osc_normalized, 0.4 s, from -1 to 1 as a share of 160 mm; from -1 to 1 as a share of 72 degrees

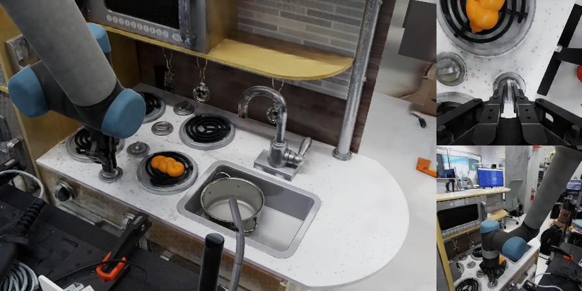R 545 133 37, -1 0 -100, -94 -34 0, 12. Camera 21 -460 701, 66 40 -63, 52 -85 0

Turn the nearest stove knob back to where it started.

[0.000, 0.000, 0.041, 0.000, 0.002, 0.001, -0.44]
